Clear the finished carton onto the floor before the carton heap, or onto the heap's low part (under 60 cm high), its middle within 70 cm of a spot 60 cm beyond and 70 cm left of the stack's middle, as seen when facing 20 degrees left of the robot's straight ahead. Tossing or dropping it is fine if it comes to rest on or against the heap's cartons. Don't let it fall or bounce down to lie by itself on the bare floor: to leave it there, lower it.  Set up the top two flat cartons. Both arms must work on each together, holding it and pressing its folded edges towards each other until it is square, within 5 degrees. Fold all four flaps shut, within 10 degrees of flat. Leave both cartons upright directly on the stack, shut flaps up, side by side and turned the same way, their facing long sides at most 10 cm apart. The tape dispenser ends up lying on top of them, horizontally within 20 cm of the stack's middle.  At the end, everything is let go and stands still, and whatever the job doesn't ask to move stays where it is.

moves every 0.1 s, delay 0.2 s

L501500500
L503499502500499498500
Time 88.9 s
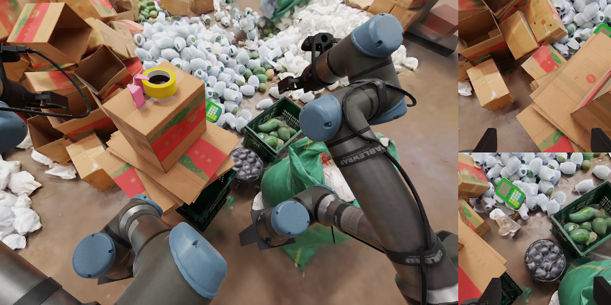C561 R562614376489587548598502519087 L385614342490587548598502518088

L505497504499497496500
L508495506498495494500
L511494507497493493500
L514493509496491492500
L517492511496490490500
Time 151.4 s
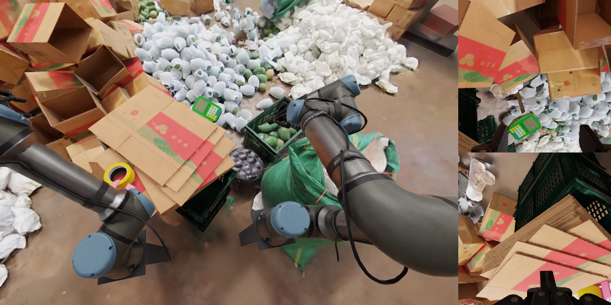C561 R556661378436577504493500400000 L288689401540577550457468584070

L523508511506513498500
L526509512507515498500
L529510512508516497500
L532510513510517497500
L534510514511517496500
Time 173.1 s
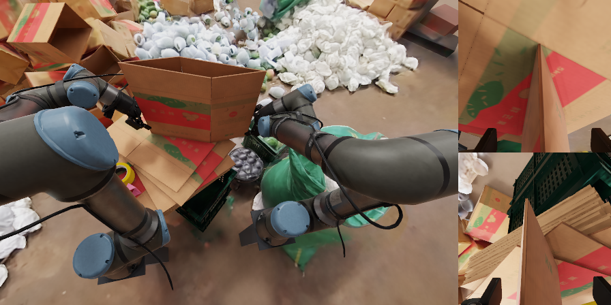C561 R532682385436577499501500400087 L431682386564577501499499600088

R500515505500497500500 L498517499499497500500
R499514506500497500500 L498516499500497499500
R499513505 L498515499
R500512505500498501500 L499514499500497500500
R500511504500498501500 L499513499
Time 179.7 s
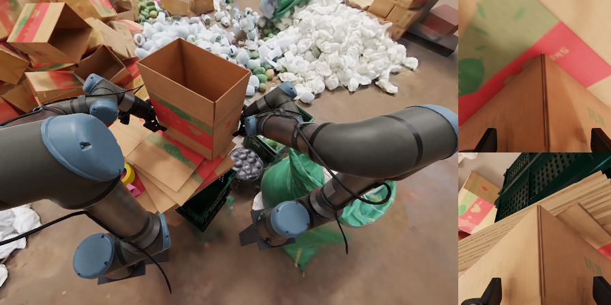C561 R517687386437577490515499401087 L445687389563577510484500599088

R497499499 L503499501500499500500
R497498500 L503500500
R497498500501499500500 L502500500
R497498500 L502500500
R498499499
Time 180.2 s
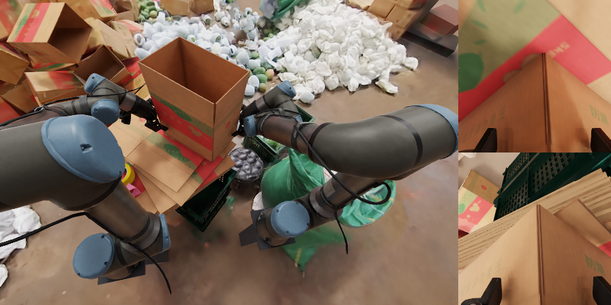C561 R516687386437577489516499401087 L446687389563577511483500599088

hold
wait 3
R505498501 L495497499
R510495502 L489495498
R515493503 L485493498
R515492503 L484493498
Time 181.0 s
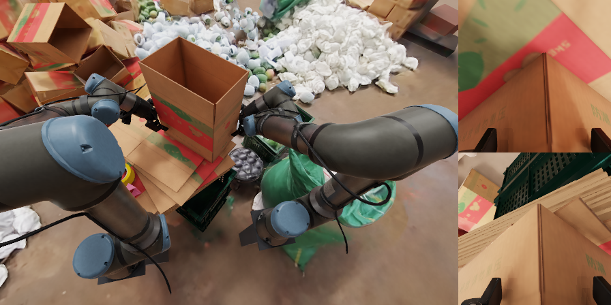C561 R516687386437577489517500401087 L446687389563577510483500599088

R510495502 L489495498
R510495502 L489496498
R512495502 L488496498
R516493503 L484494497
R515492503 L484493497
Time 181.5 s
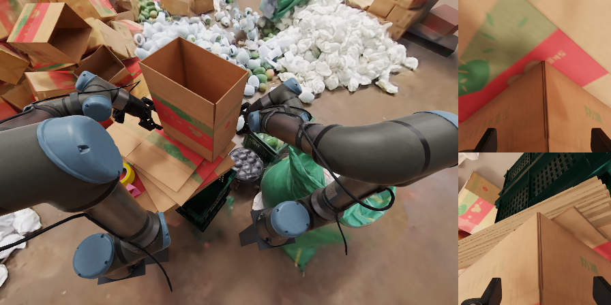C561 R522684387437577489517500401087 L440684388563577511483500599088

R510494502 L490495498
R508492502500500500485 L491493499500500500484
R508490502500500500485 L491491498500500500484
R508491502500500500485 L491491499500500500486
R508491502500500500483 L492491498500500500484
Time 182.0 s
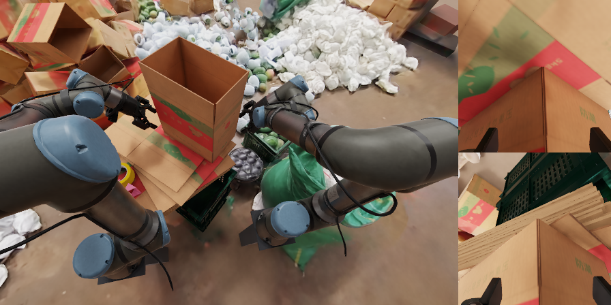C561 R527681387437577489517500401080 L435681387564576511483500599079

R508490502500500500484 L492490498500500500484
R507490502500500501484 L492492498500500500486
R508491502500500501482 L492492499500500501484
R509490502500500500484 L491491499500500501484
R508491502500500500484 L492491499500500500486
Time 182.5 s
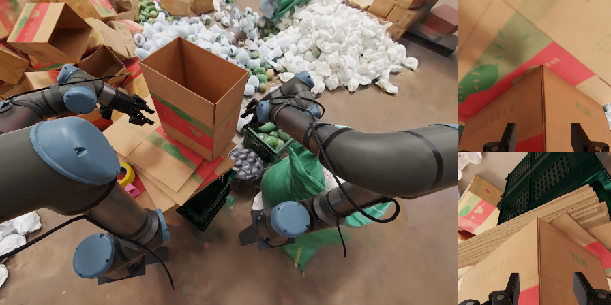C561 R530677388437577489517500401056 L432677387564576511483500599056

R503490499500502500492 L497491502500500500493
R499489496500504500493 L502489505500500499493
R497485494500506499493 L504486507500501500494
R497486494500505499500 L504486508
R497486494500505499500 L504487508
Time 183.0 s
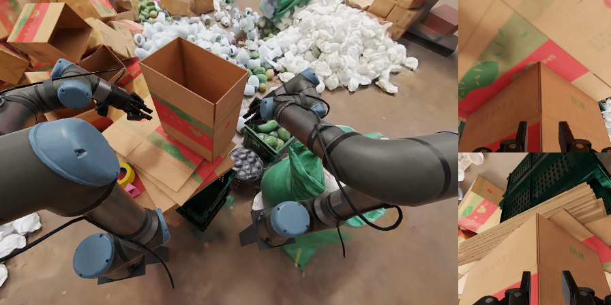C561 R532672388436577491514500401033 L430672388564576511483500599033

R497487494500505500500 L503488508500501499500
R497487494500505499500 L504487507
R498489496500504500500 L503490506
R498489495500504499493 L503490506499501499493
R498489495499505500493 L503489507499501499493
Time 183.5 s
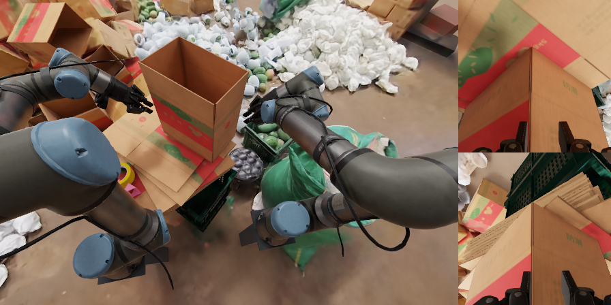C561 R531666385437577496506500400033 L432665391564576510485499599033

R497487494500505499493 L504487508500501499494
R497487494500505499500 L504487508
R497486494500505499500 L504488508
R497486494499505500500 L504488508499501499500
R497487494500505500500 L504488507
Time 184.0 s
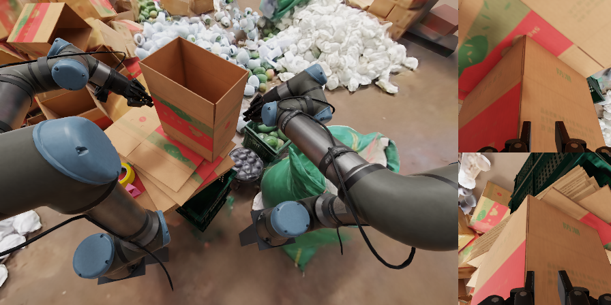C561 R530661383438578500500500400026 L433660394565575510486500599026

R498490495500504499500 L503490506
R498489495500504499494 L503490506500501500494
R498488495500504499494 L503489507500501499494
R497486494500505500494 L504487508500501499495
R497487494500505500500 L504487508
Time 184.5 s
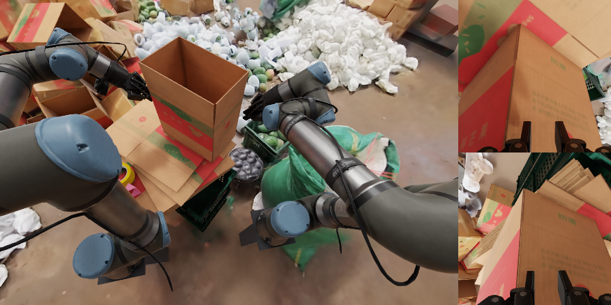C561 R529655380438579504492499400026 L435655397566575508487500599026

R497487494499505500500 L504487508
R497486495500505499500 L503487508500501499500
R497486494500505499500 L504488508
R498488496500504499500 L503490506
R498489495500504500493 L503490506500501500493
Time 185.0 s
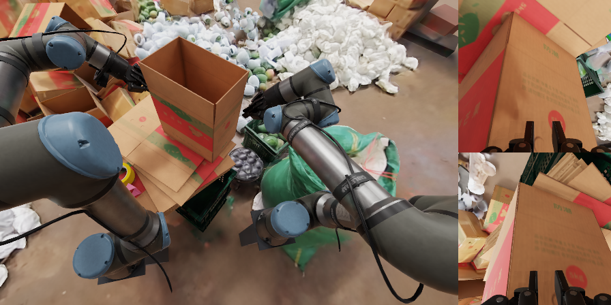C561 R528648377440579509483499401020 L437647402567574508488500599020

R498488495500505499493 L503489507500501499493
R497486494500506499494 L504488508500501499494
R497487495499505499500 L504488508
R497486495499505500500 L504488508499501500500
R497486494500505500500 L504487508
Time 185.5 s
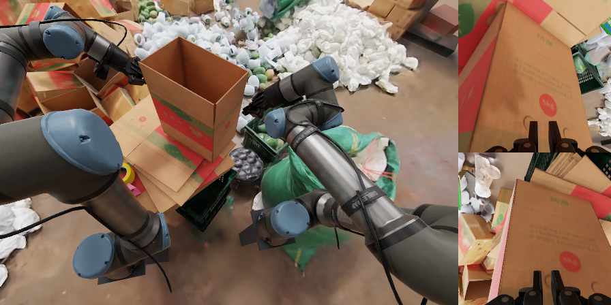C561 R526643375442580514476499403013 L438642405568573507490500599013

R497486494500505500500 L504487508499501499500
R498489495500504499500 L502491506
R498489496500504499493 L503491507500501499493
R497487495500505499493 L503490507500501499493
R497486494500505500494 L504487508500501499494
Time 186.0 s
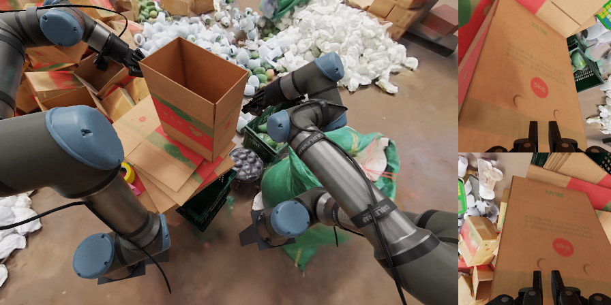C561 R525637373443580518469499405013 L440636408568573506491500600013

R497486494500505500500 L503487508
R497486495500505499500 L504487508500501500500
R497485495500505499500 L504488508
R497486494500505499500 L504488508500502499500
R498489495500504500500 L503491506
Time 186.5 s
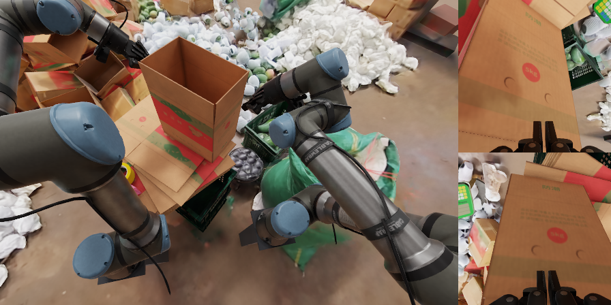C561 R524631370446581523461500408006 L442630412569572505492500600007

R498489495500504500493 L503490507500501499493
R498488495499504500493 L503490507500500500493
R497485494500505499493 L503487508500501499494
R497486495500505499500 L504488508
R497486494500505499500 L504488508
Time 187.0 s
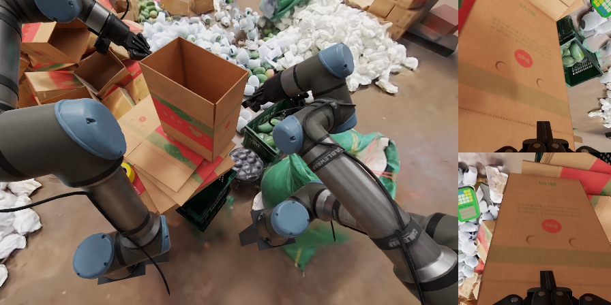C561 R523625368448581526455500411000 L443624415570572505494500600000

R497486494499505500500 L504488508
R497485494500505499500 L503488508499501499500
R498488496500504499500 L503490507
R499494498 L502496504
hold
